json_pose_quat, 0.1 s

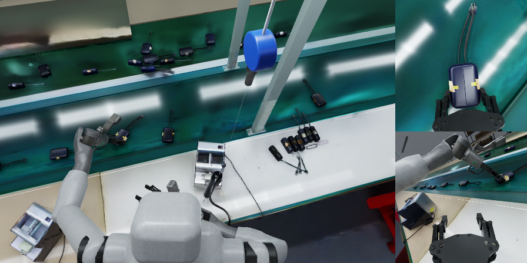R 253 178 141, 43 90 -7, 79 -41 -45, 63. L 560 366 16, 43 -23 -87, -47 -88 0, 62. Camera -35 -43 1296, 46 0 -89, 4 -100 2
{"right": {"position": [0.253, 0.178, 0.141], "rotation": [0.489, -0.691, -0.237, -0.477], "gripper": 0.063}, "left": {"position": [0.560, 0.366, 0.016], "rotation": [0.063, 0.939, -0.234, 0.243], "gripper": 0.062}}

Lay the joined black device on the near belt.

{"right": {"rotation": [0.489, -0.692, -0.237, -0.476], "gripper": 0.064}, "left": {"position": [0.558, 0.367, 0.008], "rotation": [0.060, 0.939, -0.235, 0.242], "gripper": 0.046}}
